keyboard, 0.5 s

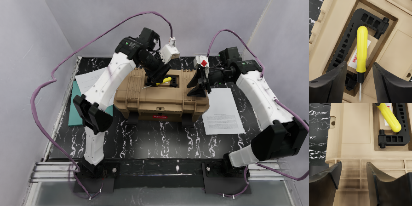R 143 586 413, -91 41 5, 6 2 100, 41. L 15 586 482, 57 78 25, 40 0 -92, 40. Camera 846, -1 86 51, 100 2 0

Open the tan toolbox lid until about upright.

R> x1 L> f19 s4 e1 l1 x1
